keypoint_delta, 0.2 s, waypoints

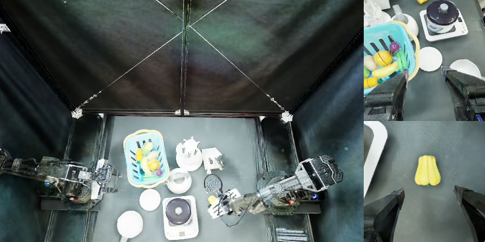R 186 1153 153, -14 97 21, 82 0 57, 69. L -229 1023 211, 76 65 -4, -5 0 -100, 49. Camera 1249, 2 90 44, 100 -2 0

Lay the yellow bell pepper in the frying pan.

R499507500497501498504501503 L500500500500500495500500504
